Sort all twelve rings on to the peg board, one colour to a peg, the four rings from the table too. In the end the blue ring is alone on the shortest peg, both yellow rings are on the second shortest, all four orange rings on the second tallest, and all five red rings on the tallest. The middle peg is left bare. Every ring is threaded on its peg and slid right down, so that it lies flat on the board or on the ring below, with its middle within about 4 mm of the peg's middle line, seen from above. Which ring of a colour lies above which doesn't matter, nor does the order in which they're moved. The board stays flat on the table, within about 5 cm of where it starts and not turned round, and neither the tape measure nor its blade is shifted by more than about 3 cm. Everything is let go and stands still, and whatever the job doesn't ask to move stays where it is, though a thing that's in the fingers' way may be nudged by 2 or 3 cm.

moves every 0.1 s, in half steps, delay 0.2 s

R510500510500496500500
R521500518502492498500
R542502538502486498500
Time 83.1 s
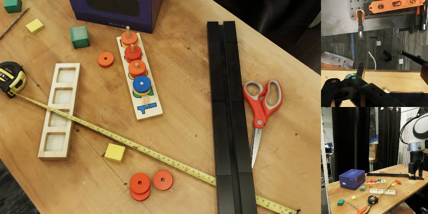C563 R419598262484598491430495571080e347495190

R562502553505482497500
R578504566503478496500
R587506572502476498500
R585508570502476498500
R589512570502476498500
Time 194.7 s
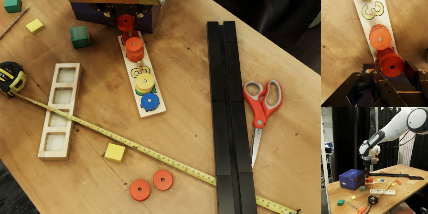C563 R479625357500600503400499505036e410517266

R504508503492504499490
R503502505494504499490
R503500505494504499490
R503498505494504499490
R503500505494504499490
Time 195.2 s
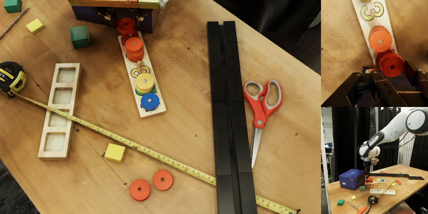C563 R479627356499600503400499505036e410518267

R502500502494504499490
hold
hold
hold
hold
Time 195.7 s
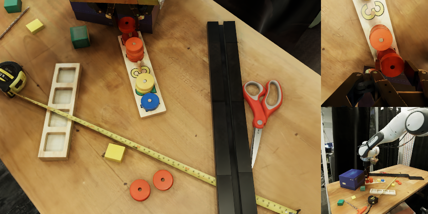C563 R480627357500600501400500507036e411519268

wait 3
R502502500
R504502503
R504502503
R504502503
R504502503
hold
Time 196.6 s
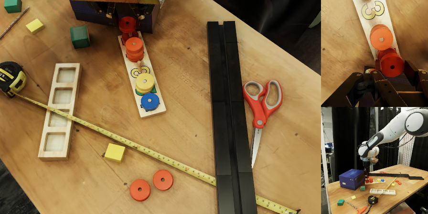C563 R480628357500600500400500507036e411520268

hold
R502504500
R502504500
R502506500
R502506500
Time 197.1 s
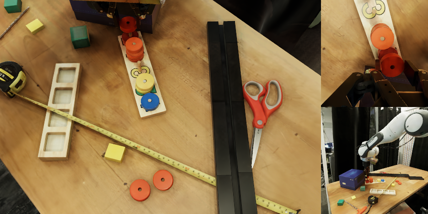C563 R480628358500600500400500507036e411521269

R504506501
R504506503
R504506501
R502506500
R502506500
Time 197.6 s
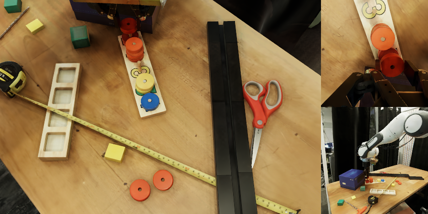C563 R480629358500600500400500507036e411521269

hold
hold
hold
hold
hold
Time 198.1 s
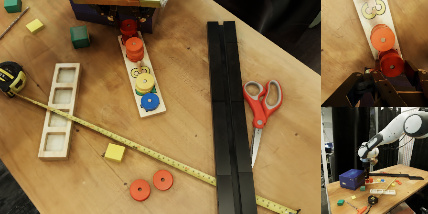C563 R480630358499600499400499507036e412522269

R505514505
R507528507
R505534507
R505538505
R504526503
R502514500
R502504500502500498528
R502498500502500498528
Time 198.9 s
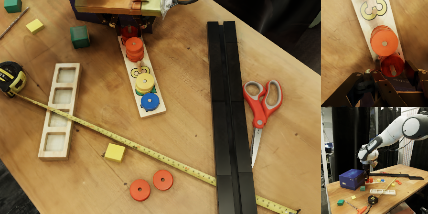C563 R480635358499600499400499507036e413524270

R502498500502500498528
R500498500502498498521
R500486500502498498512
R500472500
R500450488502500498500
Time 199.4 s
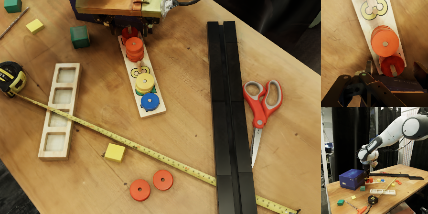C563 R480635358499600499400499508062e413524270

R500430478500502498500
R499430447500508500500
R494438416498512502500
R489454403495514503500
R485468390495518503500
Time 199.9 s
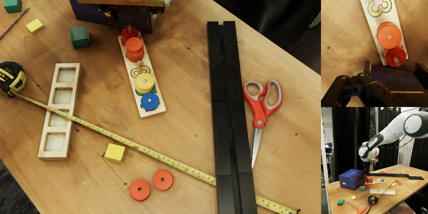C563 R483628357501600502400501509064e412521268

R481478385497520504500
R482484383499520504500
R481488411502516502500
R481490411502518502500
R479494409504520503500
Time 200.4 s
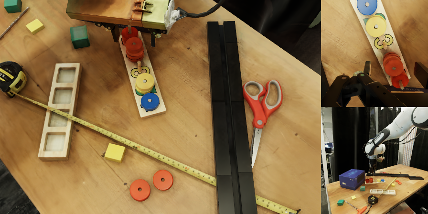C563 R485623340501600499402501518064e409512260

R481496399504522503500
R482496420504516501500
R482496416504518501500
R483498414506518501500
R485502402506522503500
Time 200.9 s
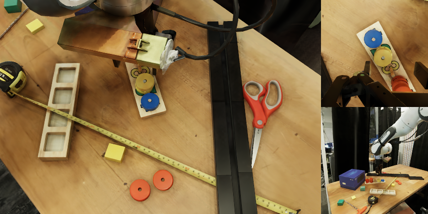C563 R486624325501600498404501527064e407506253

R483500422506518503500
R484502418504518501500
R484506416504518501500
R484510408506520501500
R484506426506518501500
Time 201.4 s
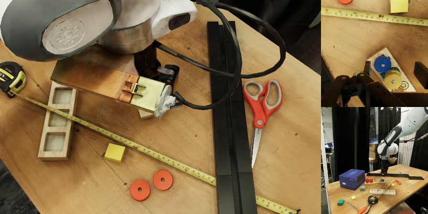C563 R487625311500600498407501535064e405502248

R485508422506518501500
R486510418506518501500
R487516410506520501500
R488524405504522501500
R489528403504522501500
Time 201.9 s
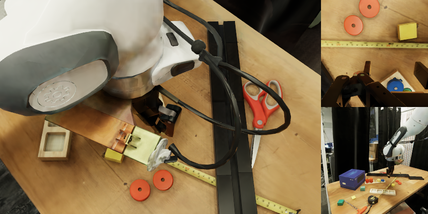C563 R488628297500600498410501544064e404499243

R485524420506518501500
R485526432506516501500
R485526445506512501500
R486526453506510501500
R487518467506506499500
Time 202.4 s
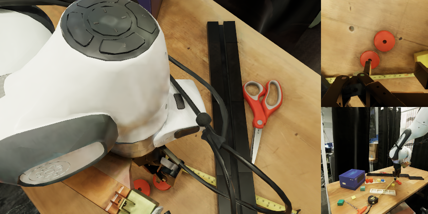C563 R489634282500600497416501554064e404498240

R490520476504504499500
R491522484
R492526486
R494526487504504501500
R496526487
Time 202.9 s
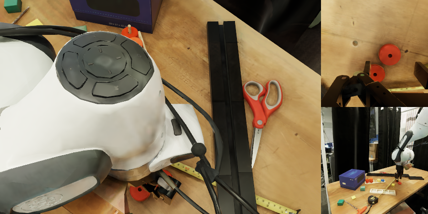C563 R488638277500600498417501556064e405498239

R496524489
R495524491
R495524493
R495520493
R495514493
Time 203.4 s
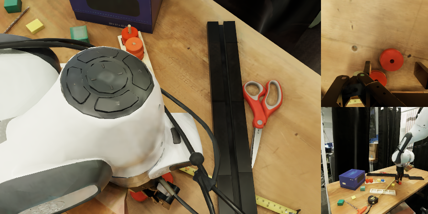C563 R488642276500600498418501557064e407500240

R495510495
R497506495
R497504495
R497504495
R497504495
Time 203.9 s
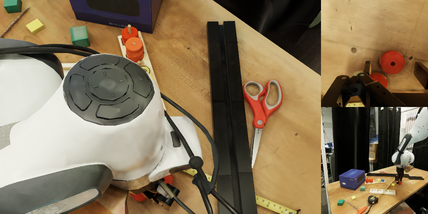C563 R488643276500600499418501558064e408500241

R496502497
hold
hold
hold
hold
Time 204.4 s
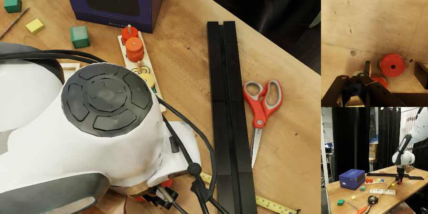C563 R487644275500600500418500558064e408500241

R500498500500500500460
R500500500500500500460
R500500500500500500460
R500500500500500500460
R500500500500500500460
R500500500500500500464
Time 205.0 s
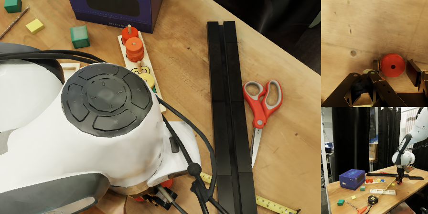C563 R487644275500600500418500558039e408500241

R500488500500500500464
R500474500500500500464
R498452510500498500490
R497430520500496500490
R489416549498490502490
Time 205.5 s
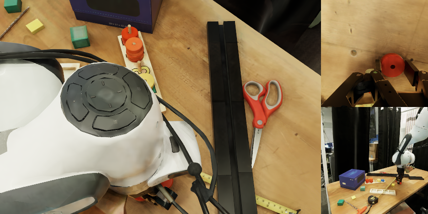C563 R488643276500600500418500558036e407500240

R485408573497484504490
R483418586495482503490
R484432591495482503490
R485446589493484503490
R490466559491490503490
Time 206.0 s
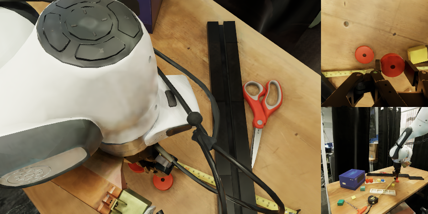C563 R487630287502600503414500551036e402497239

R492472559491490503490
R495474564491490503490
R494472578491488503490
R497480562491490503490
R499486567491490503490
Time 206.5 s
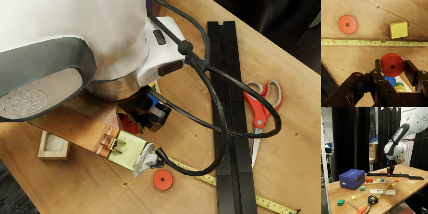C563 R484623301501600504409500542036e400497241

R500490571489488502490
R500488583489486502490
R500492567491490503490
R502492571491490503490
R501494575491488503490
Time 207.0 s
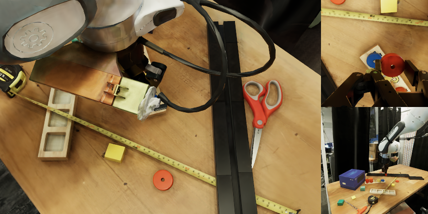C563 R483619314501600504406500534036e401498245

R501492585489486502490
R502496567490488500490
R502498571490488500490
R503502576492486501490
R501502585492484501490
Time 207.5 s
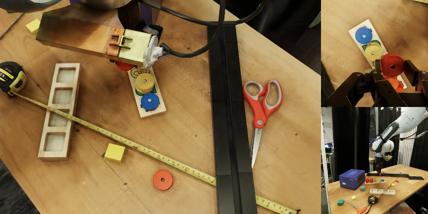C563 R481618328500600504403499526036e403502251

R500506593492482501490
R501510598490482500490
R504512580490484500490
R506520572490486500490
R508524560492488501490
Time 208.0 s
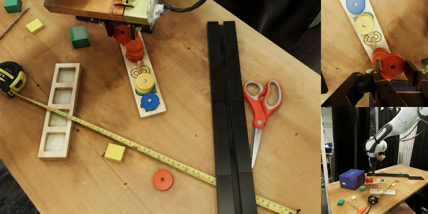C563 R479618344500600504401500516036e406508258

R509524552492488501490
R508518536492492501490
R508518526492494499490
R507518519492496499490
R505520515492496499490
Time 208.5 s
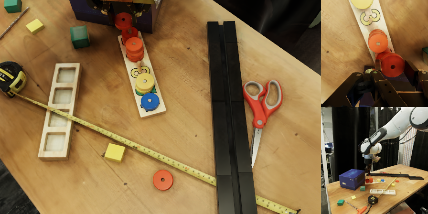C563 R479622354500600503400499510036e409514264

R504520513492496499490
R504516511492496499490
R505516509492498499490
R505516505492498499490
R506518503494498499490
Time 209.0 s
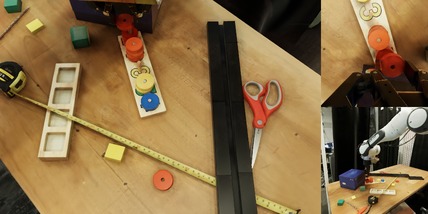C563 R479625356499600503400499508036e410517266

R506514503494498499490
R506510503494498499490
R507504505
R507502505
R506502503
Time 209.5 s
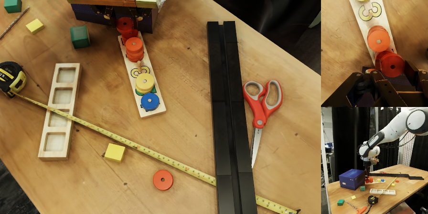C563 R479627357499600502400499508036e410519267

R506502503
R504502501
hold
hold
hold
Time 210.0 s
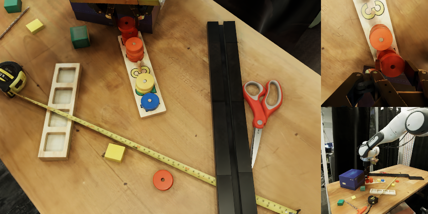C563 R480628357500600501400500506036e411519268

hold
hold
hold
R502502500
R504502503
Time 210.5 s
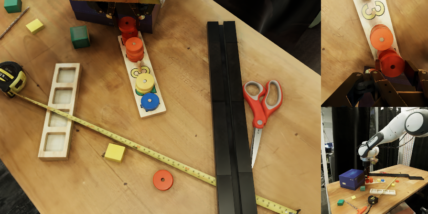C563 R480628357500600500400500507036e411520268

R504502503
R504502503
R502502502
hold
hold
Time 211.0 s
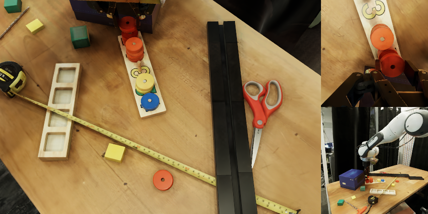C563 R480628358500600500400500507036e411521268

R502504500
R504504503
R504506503
R502508502
R502508502
R502506502
R502506502
R502506500
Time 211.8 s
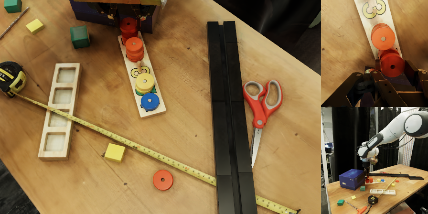C563 R480629358499600499400499507036e412522269

R500506500
R502504500
hold
hold
hold
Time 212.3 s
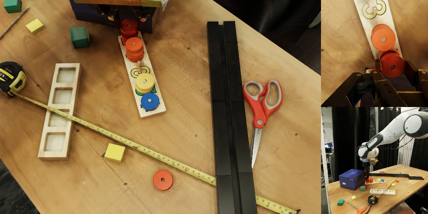C563 R480630358499600499400499507036e412522269

R501508504
R503516505
R503520505
R503522505
R504516503
R504510503
R503504505503500496528
R503500505505500497528
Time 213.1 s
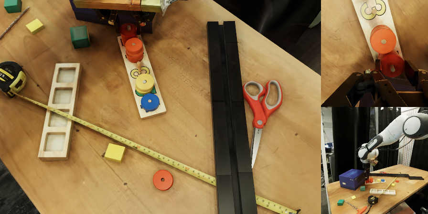C563 R480633357498600498400498507036e413523270

R503500505505500497528
R503500505505500497521
R503488505503500496512
R500478500
R503462482502502498500
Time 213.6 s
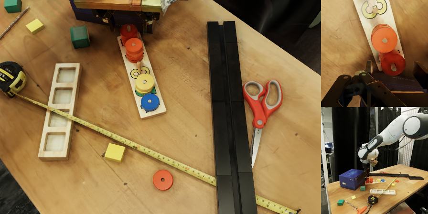C563 R480633358499600499400499507062e413523270

R506446465
R509446437500506500500
R508450410500508500500
R500464409498506502500
R499474400500506502500
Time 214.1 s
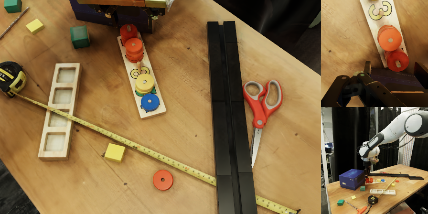C563 R484627355500600500400500509064e412520267

R500482396500506500500
R500486392500506500500
R502490387502506500500
R504492385502506500500
R502494387502506500500
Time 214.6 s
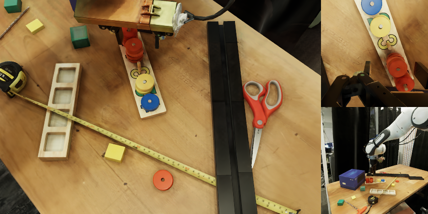C563 R487624340500600499401500516064e411513260

R501496389504506501500
R501498391504506501500
R499500392504506501500
R500504394506506501500
R500506394506508501500
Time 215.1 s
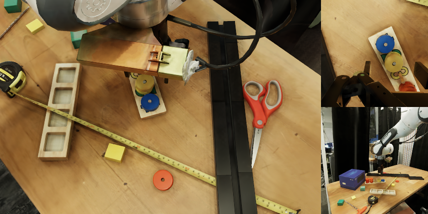C563 R491625321501600497402501521064e410507252

R500508396506508503500
R500512396506508501500
R501514399506506501500
R500514407506506501500
R500520409506506501500
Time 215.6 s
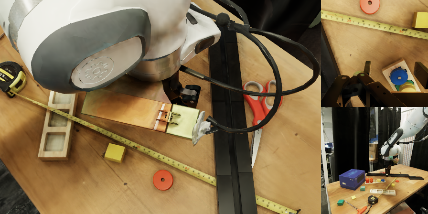C563 R495629302500600497404501527064e410504246

R501524413506506501500
R498520429506506501500
R497522438506504501500
R496522451506504499500
R497524457506502499500
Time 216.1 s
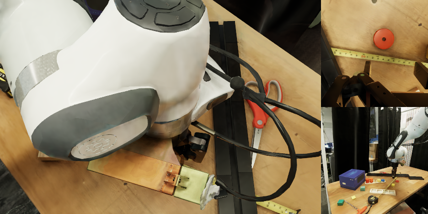C563 R497634287500600497405500531064e411503242

R495518469
R496520477
R496522485
R498524487
R500526488
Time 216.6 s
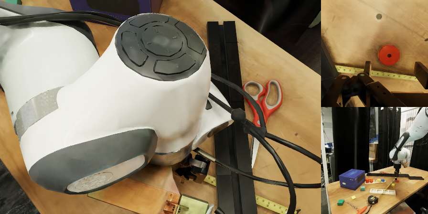C563 R497638281500600498405500532064e412503241

R500522488
R500522490
R500520490
R499520492
R499516492
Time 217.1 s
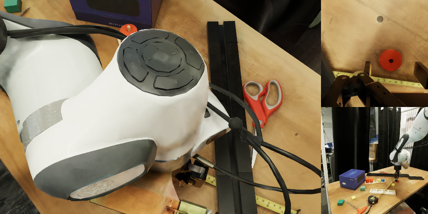C563 R497641281500600498405500532064e413504242

R499510492
R499506494
R499502494
R499502494
R499502494
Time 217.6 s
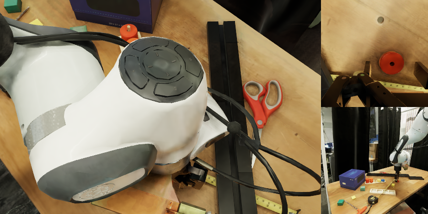C563 R497643281500600498405500532064e414505242

R499502492
R499502492
R499500496
hold
hold
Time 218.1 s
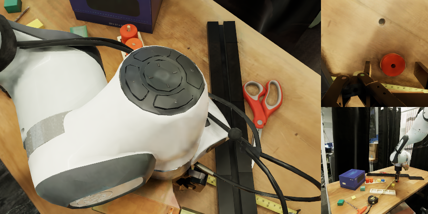C563 R498644280500600500405500532064e414505242

R498496502
R498496502
R498496502
R498496502
R498496502
R498496502
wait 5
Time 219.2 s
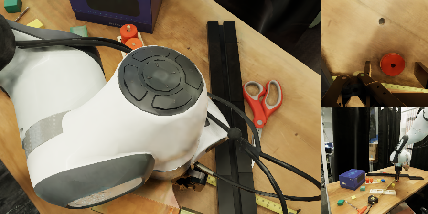C563 R497644280500600500405500532064e414505242

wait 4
R500500500500500500460
R502500502500500500460
R502500502500500500460
R502500502500500500460
R502500502500500500460
R502500500500500500464
